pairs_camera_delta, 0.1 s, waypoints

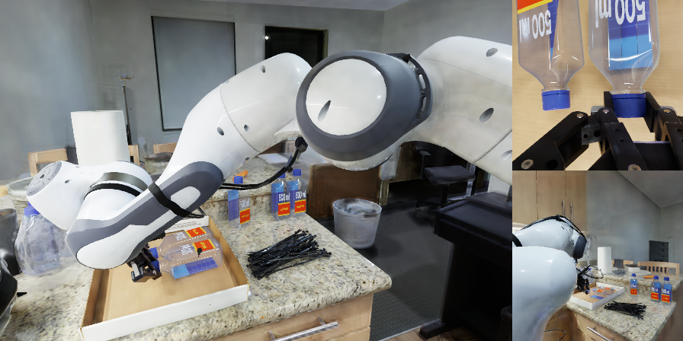R -248 239 686, 27 67 69, 42 57 -71, 32. Camera 438, -1 -97 -25

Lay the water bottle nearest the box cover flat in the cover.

position x=-1 y=-4 z=+7 rotation rx=+2.1 ry=+0.8 rz=+0.2 grip=-32
